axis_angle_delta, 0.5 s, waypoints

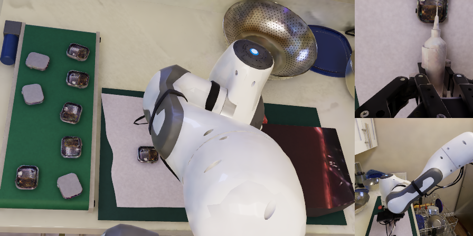R 551 -317 34, 1 3 -100, 100 -7 1, 27. Camera 145 -9 859, 49 -30 -82, -16 -96 25

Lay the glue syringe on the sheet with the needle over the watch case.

position: -0.1 -0.4 -1.4; rotation: -0.82 0.32 -0.48 1.8; gripper: 0.0
